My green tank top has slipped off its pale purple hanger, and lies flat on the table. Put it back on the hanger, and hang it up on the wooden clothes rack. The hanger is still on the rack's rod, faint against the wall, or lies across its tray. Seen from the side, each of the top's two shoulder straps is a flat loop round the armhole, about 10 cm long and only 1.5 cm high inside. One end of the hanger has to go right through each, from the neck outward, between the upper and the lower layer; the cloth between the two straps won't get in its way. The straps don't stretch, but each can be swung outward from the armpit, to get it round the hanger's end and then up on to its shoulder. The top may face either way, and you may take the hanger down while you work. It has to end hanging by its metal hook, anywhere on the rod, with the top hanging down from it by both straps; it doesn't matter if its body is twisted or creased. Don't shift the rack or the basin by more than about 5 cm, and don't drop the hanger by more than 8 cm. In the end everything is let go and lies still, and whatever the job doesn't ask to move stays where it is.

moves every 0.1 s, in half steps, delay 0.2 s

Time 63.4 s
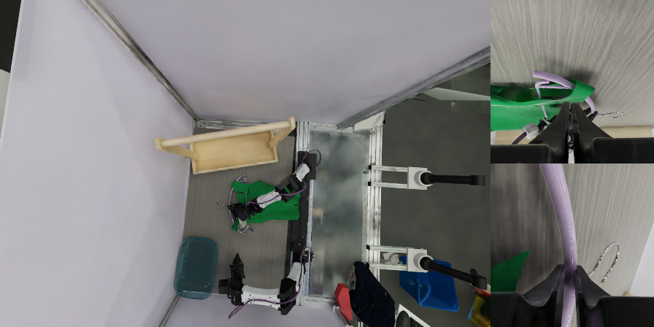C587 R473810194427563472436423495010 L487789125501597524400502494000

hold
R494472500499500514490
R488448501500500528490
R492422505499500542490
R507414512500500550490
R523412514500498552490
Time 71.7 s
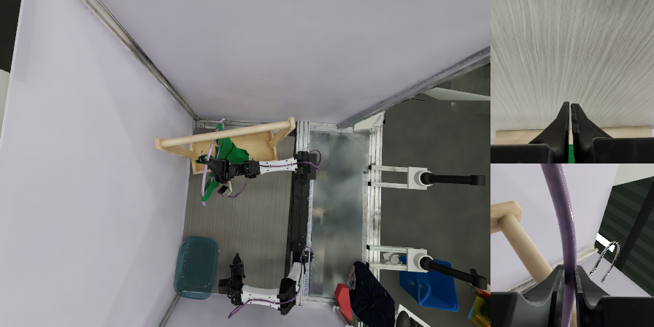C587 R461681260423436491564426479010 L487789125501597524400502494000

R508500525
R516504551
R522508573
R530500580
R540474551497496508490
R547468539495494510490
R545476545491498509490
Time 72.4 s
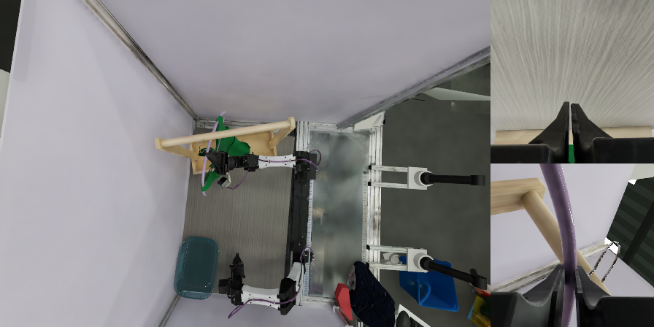C587 R459687270421440490560424476010 L487789125501597524400502494000

R539484543490500507490
R531494542490500505490
R524502532490500503490
R522502522492498503490
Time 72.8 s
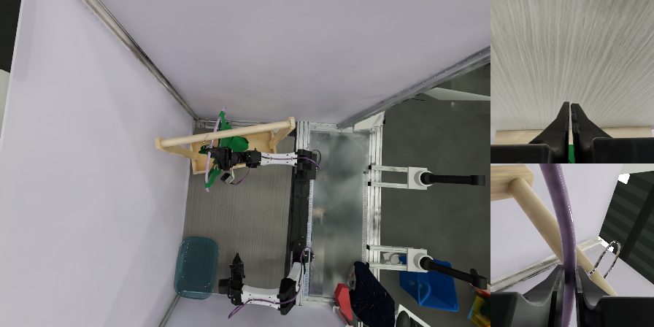C587 R463686275423437489563426476010 L487789125501597524400502494000

R523494512494498502490
R527486506494496506490
R528484504497496508490
R526488504496496506490
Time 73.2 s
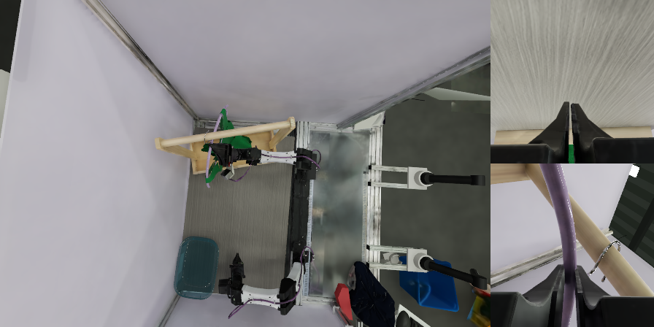C587 R463691279421439492561424477010 L487789125501597524400502494000

R524490502496496504490
R520490500
R516490499
R514490499
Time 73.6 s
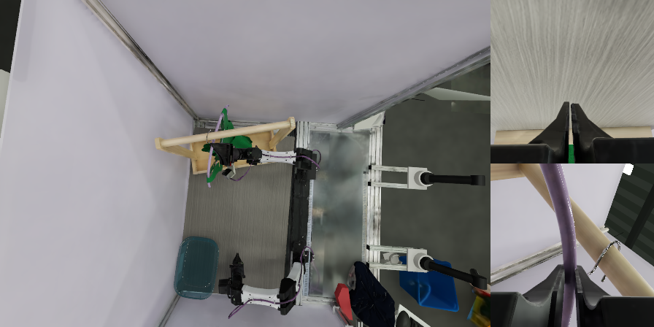C587 R465691280423437491563426477010 L487789125501597524400502494000

R512490499
R512490499
R512490499
R510490499
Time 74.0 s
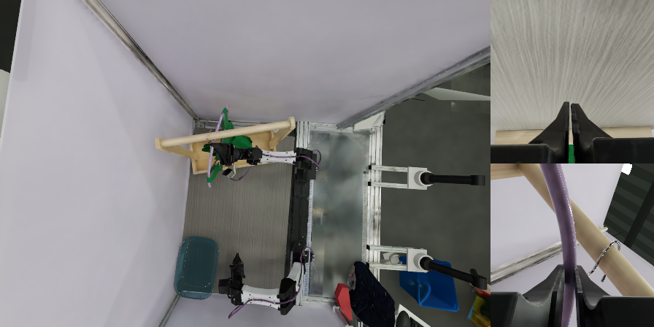C587 R465691280423436491564426478010 L487789125501597524400502494000

R508490499
R506490500
R504490500
R504492500
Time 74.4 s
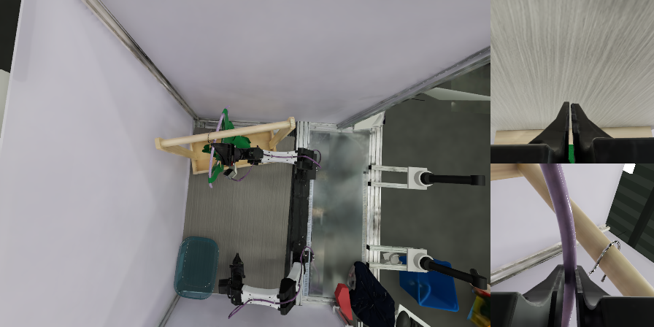C587 R466691280423437491563425480010 L487789125501597524400502494000

R504492500
R504492500
R504492500
R504492500
R504492502
R504492502
R504492502
R504492500
R504492500
R504492500
R504492500
R504492500
R504492500
R504492500
R506494500500502504531
R506494500500502504531
R508498501500502504527
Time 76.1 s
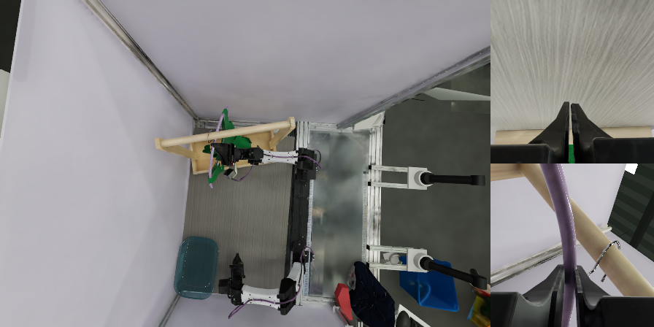C587 R466691280422438491563425480011 L487789125501597524400502494000

R504508506
R513530507
R523546506
R537564507499500492500
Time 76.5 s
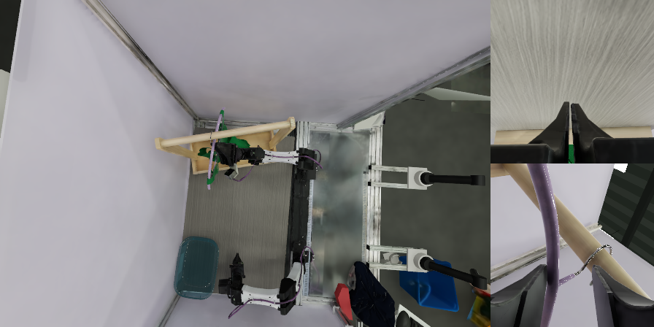C587 R468688280425434491566428479040 L487789125501597524400502494000

R539574509499500492500
R531576510499498490500
R512566505497496490500
R502566502497496488500
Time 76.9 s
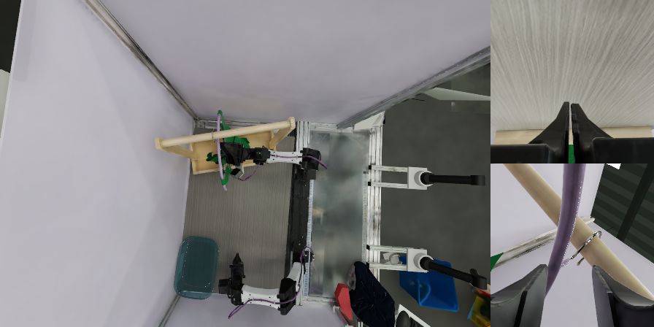C587 R476691281426433492567429478040 L487789125501597524400502494000

R498564500497494486500
R498570500497494484500
R496566502497494484500
R494564502497494486500
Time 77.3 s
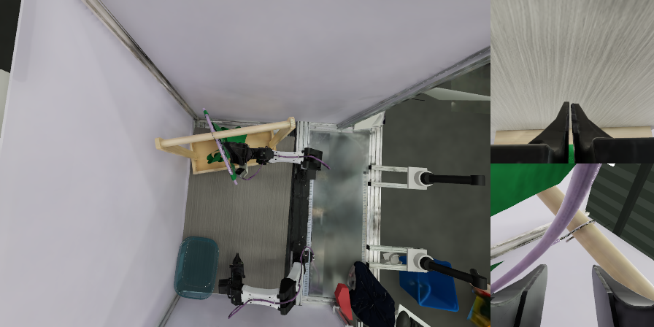C587 R481694281427432492568430477040 L487789125501597524400502494000

R492564501497494486500
R490566501495494484500
R490566501495494482500
R486560501495494484500
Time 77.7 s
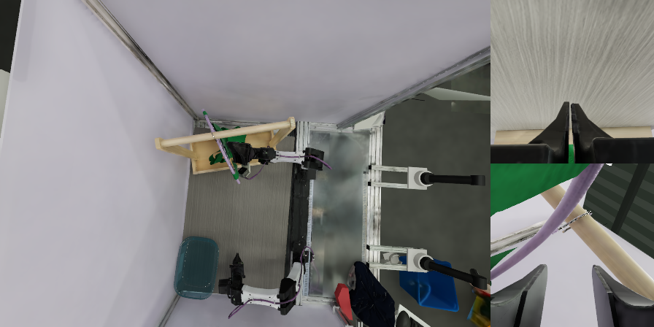C587 R484695281428431492568431476040 L487789125501597524400502494000

R482554501495494484500
R478554502495494484500
R474556502495494482500
R472558502495492482500
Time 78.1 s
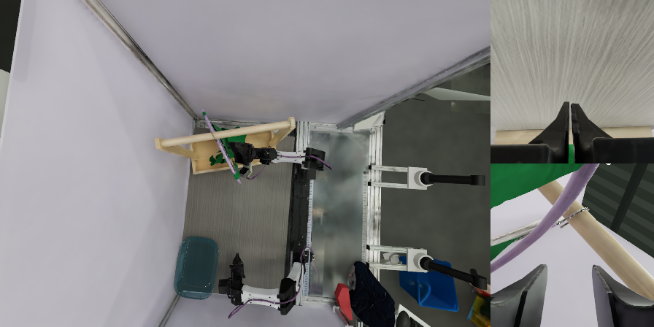C587 R486696281429431492569432476040 L487789125501597524400502494000

R472558502495494480500
R474552502495494482500
R476540500497496486500
R480528500497496490500
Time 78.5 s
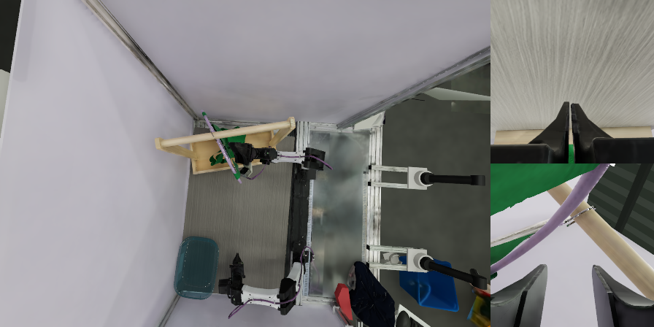C587 R485699282427432492567430478040 L487789125501597524400502494000

R484520501499498492500
R486518501500500494500
R488516503
R490512503
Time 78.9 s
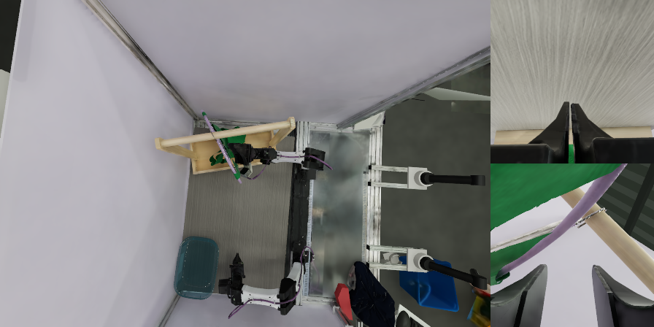C587 R484701281425435491566427480040 L487789125501597524400502494000

R494508502
hold
R504496500
R504494500
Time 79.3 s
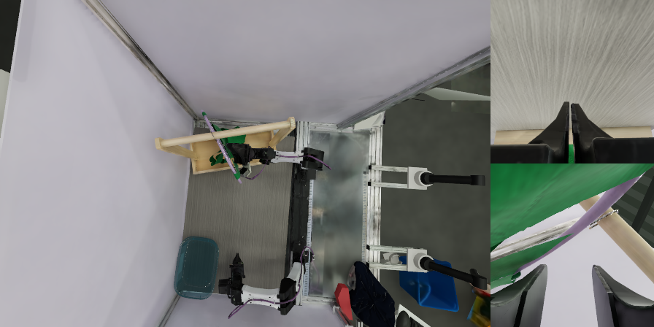C587 R482704282423437491564426480040 L487789125501597524400502494000

R504496500
R504496500
R504496500
R504496500
R504496500
R504496500
R504496502
R504496502
R504496502
R518490475495498490500
R532486451490494479500
R540480441488494473500
R559470429486492473500
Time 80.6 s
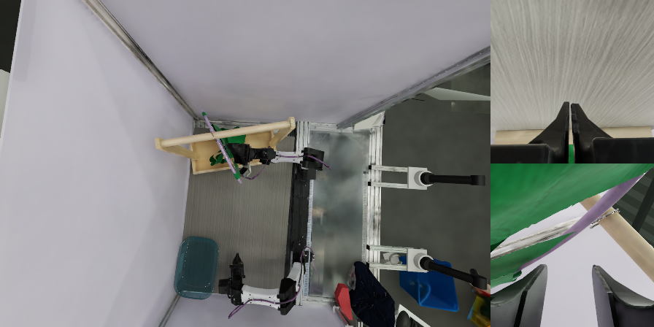C587 R483705281421439492562424480040 L487789125501597524400502494000

R559486435487494467500
R548522446487496459500
R543546453490496453500
R545560458492498450500
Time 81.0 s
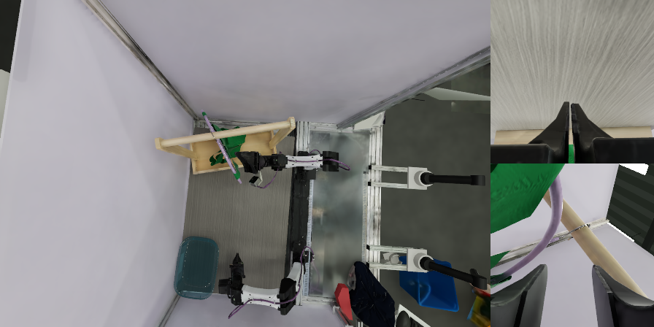C587 R494698270417445490556418487040 L487789125501597524400502494000

R545568462494498452500
R534558473497498462500
R529554480500500468500
R521554486500500470500
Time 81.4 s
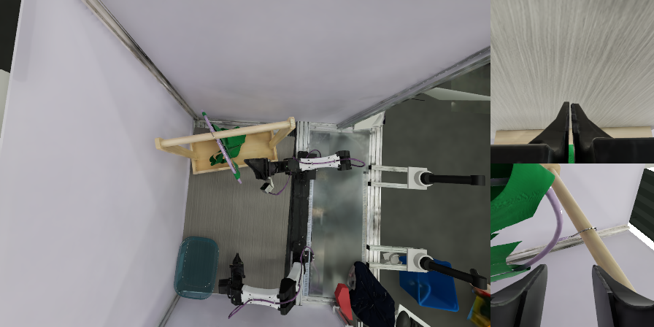C587 R504701263410459489542410492040 L487789125501597524400502494000

R521554484500500472500
R523540484500498478500
R523530488501498482500
R517526491501498486500
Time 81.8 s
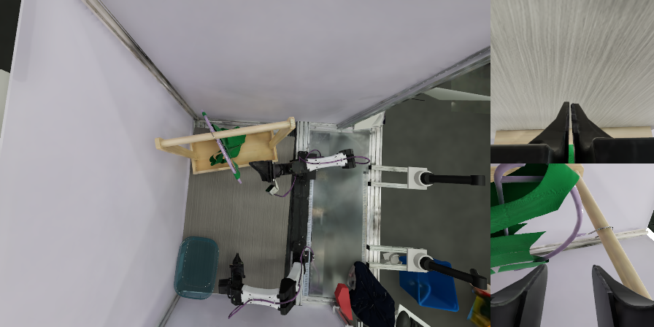C587 R508707260405470489531405492040 L487789125501597524400502494000

R515526489501498486500
R513524489501498488500
R515520487501498488500
R515518489501498490500
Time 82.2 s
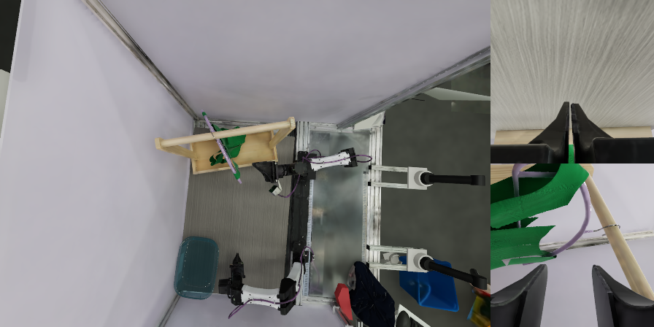C587 R511709260404475489526404492040 L487789125501597524400502494000

R511514491499498492500
R508510493
R502508494
R502506494
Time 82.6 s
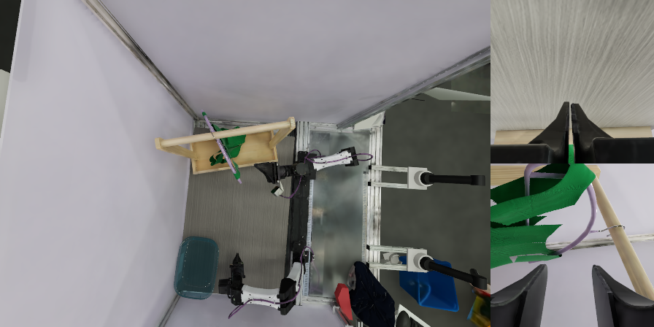C587 R513711259403478489523403492040 L487789125501597524400502494000

R502504494
R501504492
R504502494
R504500496
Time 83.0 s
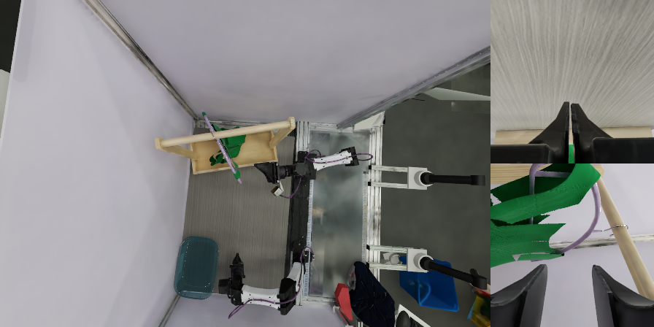C587 R513712259403480489521403491040 L487789125501597524400502494000

hold
hold
hold
hold
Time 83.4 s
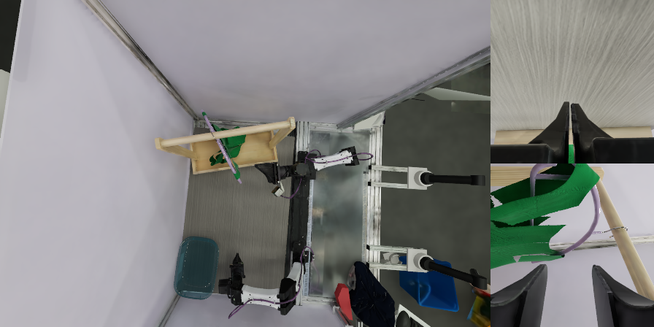C587 R514712258403480488521403491040 L487789125501597524400502494000

hold
hold
hold
hold
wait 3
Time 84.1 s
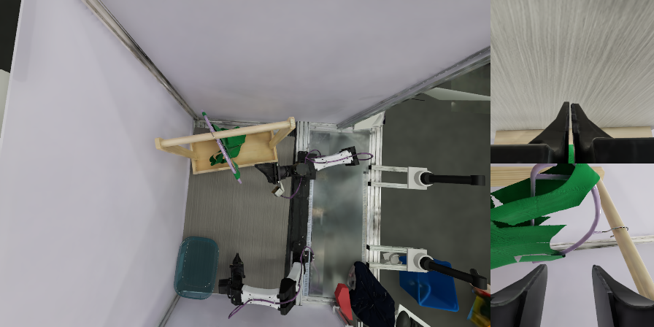C587 R514712258403480488521403492040 L487789125501597524400502494000

hold
hold
hold
hold
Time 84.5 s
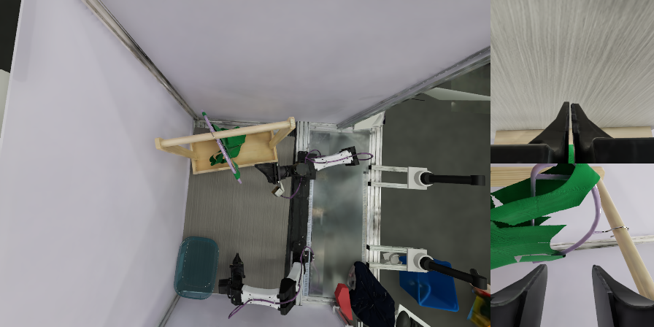C587 R514712258403480488521403492040 L487789125501597524400502494000

done
